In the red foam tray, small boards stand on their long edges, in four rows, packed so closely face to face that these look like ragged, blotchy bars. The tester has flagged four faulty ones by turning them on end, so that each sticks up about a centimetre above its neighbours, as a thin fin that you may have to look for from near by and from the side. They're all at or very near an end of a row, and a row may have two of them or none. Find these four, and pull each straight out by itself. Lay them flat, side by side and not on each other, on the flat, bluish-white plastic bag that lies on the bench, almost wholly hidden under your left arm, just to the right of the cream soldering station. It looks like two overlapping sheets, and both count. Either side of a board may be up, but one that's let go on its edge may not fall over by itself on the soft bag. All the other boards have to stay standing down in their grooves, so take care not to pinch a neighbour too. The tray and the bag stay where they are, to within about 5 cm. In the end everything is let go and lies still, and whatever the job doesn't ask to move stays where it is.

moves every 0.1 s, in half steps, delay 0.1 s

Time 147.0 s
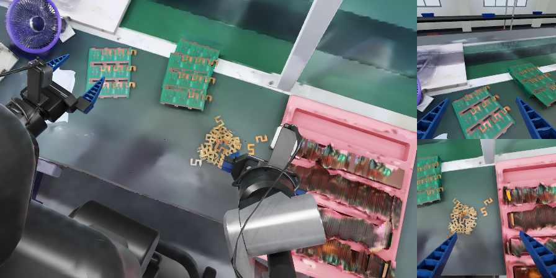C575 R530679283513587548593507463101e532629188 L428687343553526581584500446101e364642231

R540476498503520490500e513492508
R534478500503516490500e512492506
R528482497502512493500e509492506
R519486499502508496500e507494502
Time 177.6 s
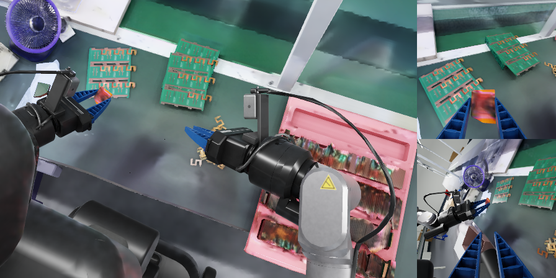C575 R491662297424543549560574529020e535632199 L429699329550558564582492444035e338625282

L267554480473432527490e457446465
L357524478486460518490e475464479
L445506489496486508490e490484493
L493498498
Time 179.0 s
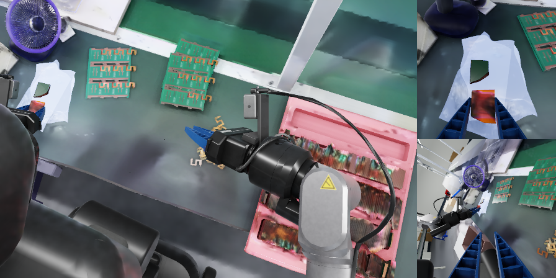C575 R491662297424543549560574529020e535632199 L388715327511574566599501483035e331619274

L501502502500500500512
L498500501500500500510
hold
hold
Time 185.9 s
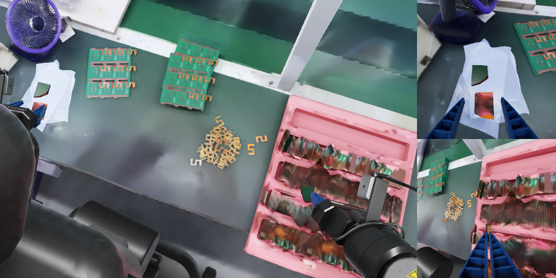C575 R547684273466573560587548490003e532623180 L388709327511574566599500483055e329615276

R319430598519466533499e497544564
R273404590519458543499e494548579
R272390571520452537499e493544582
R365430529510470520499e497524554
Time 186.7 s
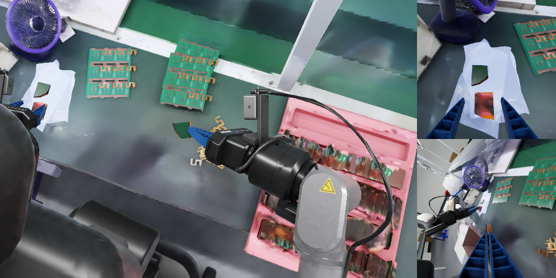C575 R491661296424543549560574529003e531636200 L388709327511574566599500483055e329615276

hold
L518498504503506498500e501504502
L570486511507522490500e509514508
L641466516516542481500e519528516
L697440512525560477500e528540524
L732416491533574474500e538544532
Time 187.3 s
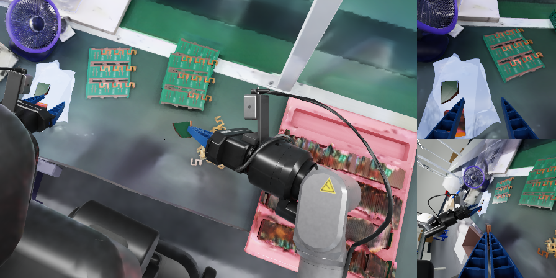C575 R491661296424543549560574529003e531636200 L408704329532567567592494461055e332618278

L743392463542584472500e543544538
L734378433549588472500e550544541
L706376406553584474500e554540543
L668388391551576478500e554534543
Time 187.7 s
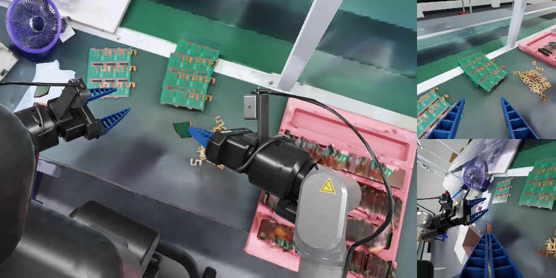C575 R491662296424543549560574529003e531636200 L457681318580536548551501414055e340627285

L627408389546566481500e547526537
L585430410539550486500e538518529
L546462444524528492500e523510518
L519486479508510497500e510504507
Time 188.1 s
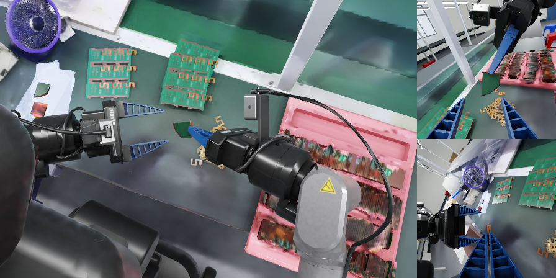C575 R491662296424543549560574529003e531636200 L480664298597516518513526404055e349632291

L505496494
hold
hold
hold
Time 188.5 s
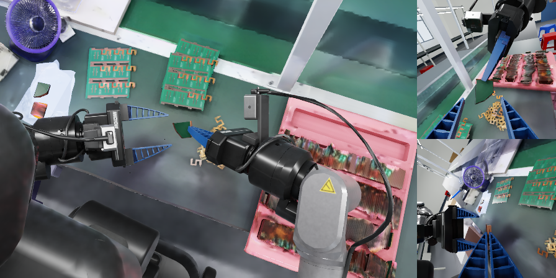C575 R491662296424543549560574529003e531636200 L481663296598515516511528405055e350632292

hold
L513502501
L521506502
L516504501
Re522480496 L513504501501500502494
Re524478495 L516504501501500502494
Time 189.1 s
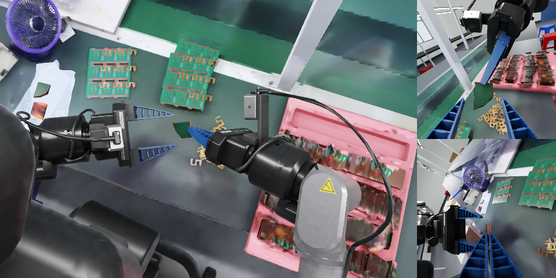C575 R491661297424542549560574529003e531636200 L484664297598515515511528405054e353634294

R500504497 L517504503
L512504503
L507502502
L507502500
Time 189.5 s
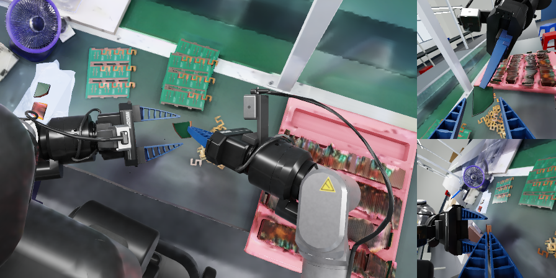C575 R491662296424543549560574529003e533634199 L487664297598515515511529405050e355634296

Re516484498 L508504501
Re516486498 L511502502
L510502503
L506502501500500500460
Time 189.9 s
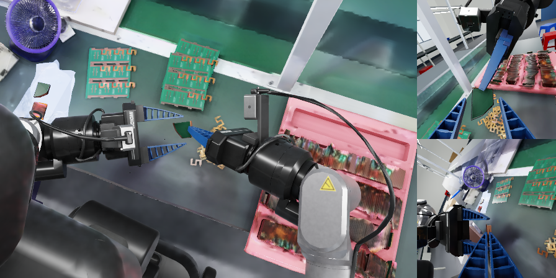C575 R491662296424543549560574529003e535632199 L489665297598515515511529405050e357635296

L501502502500500500460
L500502503500500500464
L500502503500500500465
L500502503500500500465
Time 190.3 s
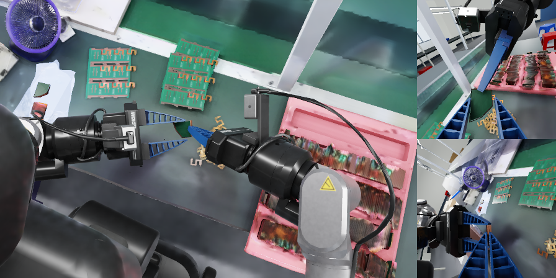C575 R491661297424543549560574529003e535632199 L489665297598515515510528405035e357635297

L498502501500500500465
R499500498500498500519
R499500498500498500519
R500500500500500500513
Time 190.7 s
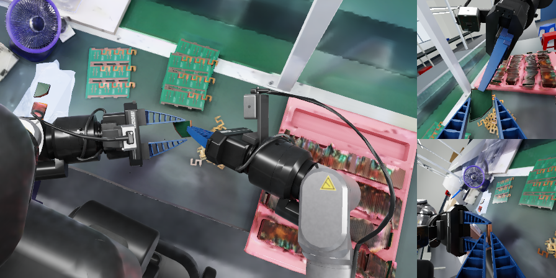C575 R491661296424543549560574529013e535632199 L489665297598515515510529405035e357635296

hold
hold
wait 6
L493504515496494501490e496500495
L475522553485478503490e487498492
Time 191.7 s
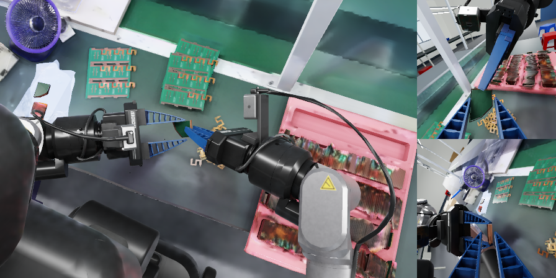C575 R491662296424543549560574529020e535632199 L489665297598515515510528405035e357635296

L444550603471456511490e475492486
L403578638460438517490e465488479
L361598652453426520490e457482475
L320614644451418524490e453478473
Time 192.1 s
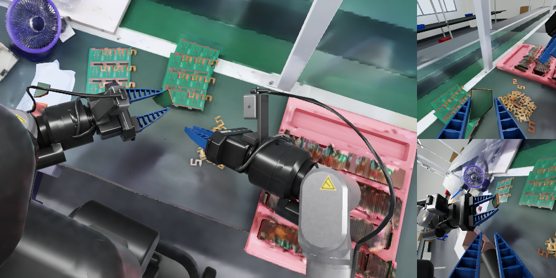C575 R491662296424543549560574529020e535632199 L474677320585530543543507410035e352633293

L288618621452412525490e454474472
L271612584456414525490e455472473
L275596548462422526490e459472475
L298574522468434524490e467474479
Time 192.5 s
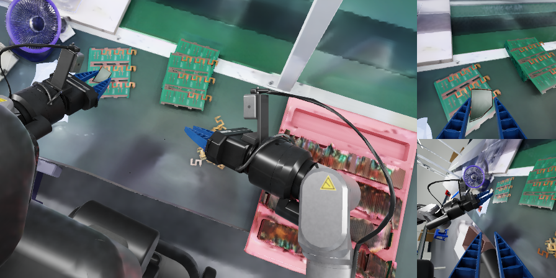C575 R491662296424543549560574529020e535632199 L430700342540562568588494453035e343628288

L345548502477450517490e475480483
L405526495488470511490e486488491
L463510497495488506490e495496496
L493502500
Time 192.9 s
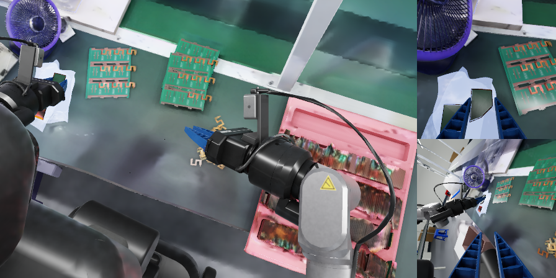C575 R491662296424543549560574529020e535632199 L402709344512574566599500483035e338624285

hold
hold
hold
L502510499
L502520499
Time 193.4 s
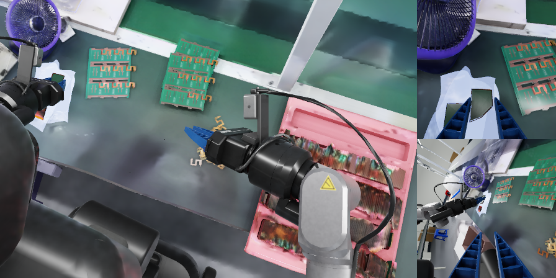C575 R491662296424543549560574529020e535632199 L402710344510574566599500484035e338625284

L500524500
L500524500
L500520500
L502516499
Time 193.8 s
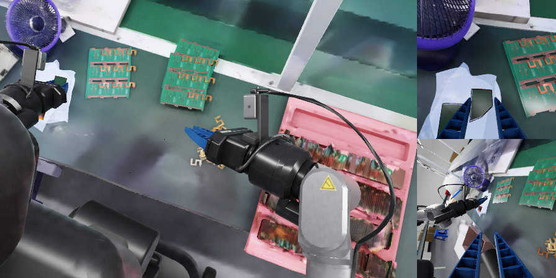C575 R491662296424543549560574529020e535632199 L402714343510575566599500484035e339627284

L501508502502500499514
L501502502502500499512
L500502500500500500509
hold
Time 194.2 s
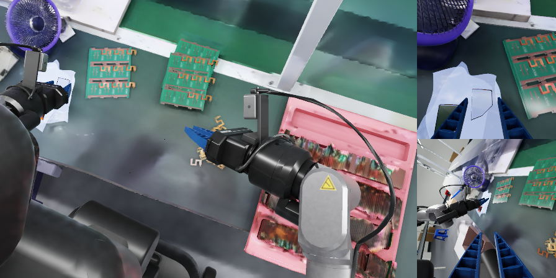C575 R491662296424543549560574529020e535632199 L402715344511574566599500484045e340628283

hold
hold
L500488497
L500474497
L500466500500502500510
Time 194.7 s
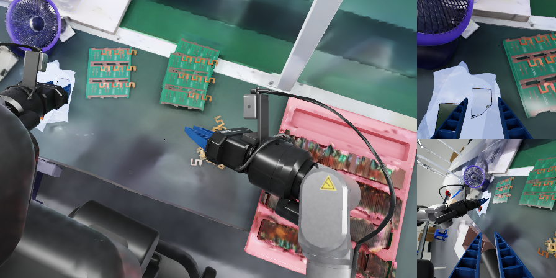C575 R491662296424543549560574529020e535632199 L402714343511574566599500484045e340627283

L498468501500502500510
L498480501500500500506
L498494501
hold
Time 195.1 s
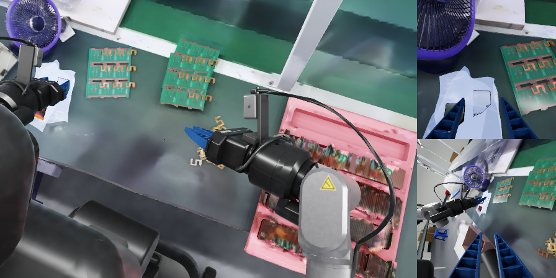C575 R491662296424543549560574529020e535632199 L402709343511574566599500483055e338624284

hold
R526516501498506494500e502496496
R594556503494520482500e508486484
R686604493487536465500e513474471
R767636458481546450500e516464461
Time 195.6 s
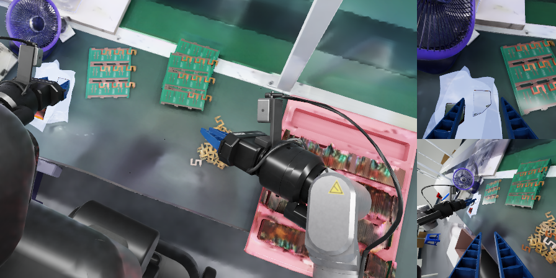C575 R504669297433551554570568521020e536630196 L402709344511574566599500484055e338624284

R817636404475550439500e518454454
R695578424481530464500e510470470
R696560391477528462500e510468473
R757560334470532445500e512458466
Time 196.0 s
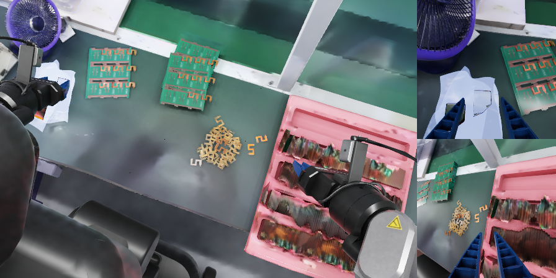C575 R555691283472576559591540492020e539623189 L402709344511574566599500483055e338624285

R680536370477524465500e509468476
R639514376479518471500e507472482
R652504359475516466500e509470481
R622500376478516474500e507474485
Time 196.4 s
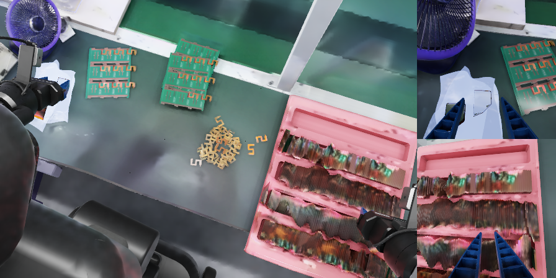C575 R594698254505589546596509472020e541617185 L402709344511574566599500483055e338624285

R545498452491506492500e504490495
R507500490
hold
hold
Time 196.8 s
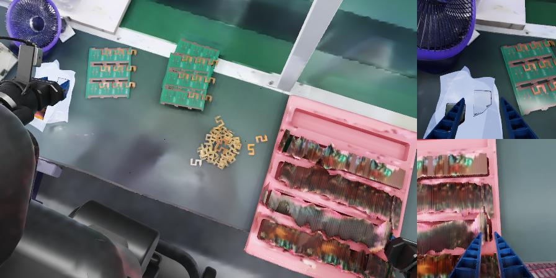C575 R604698244514591540595500468020e542614183 L402709344511574566599500483055e338624285

hold
R500512500
R500524500
R498530501
R498528501
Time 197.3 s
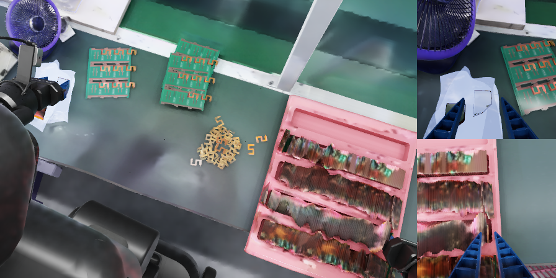C575 R604700243513591540595500468020e542615185 L402709344511574566599500483055e338624285

R500522503
R500518500
R500508500502502499481
R500504500500502500481
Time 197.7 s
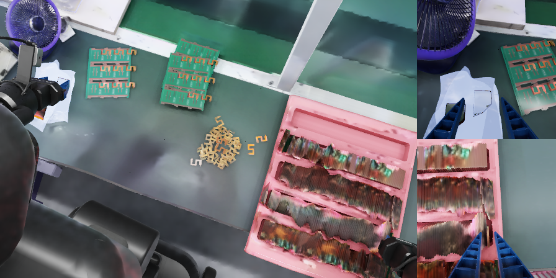C575 R604704244514591540595500468014e541617186 L402709344511574566599500483055e338624285

R499502498500500500492
hold
hold
hold
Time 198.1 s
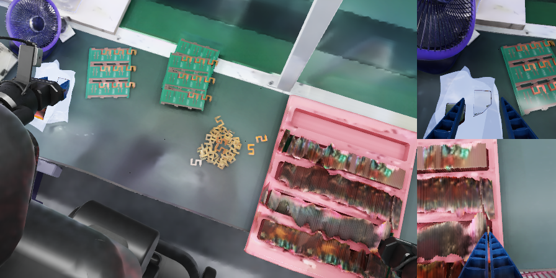C575 R604704244514591540594500467002e541617186 L402709344511574566599500483055e338624285

R500492500
R500480500
R500462500
R500454500
R500442500
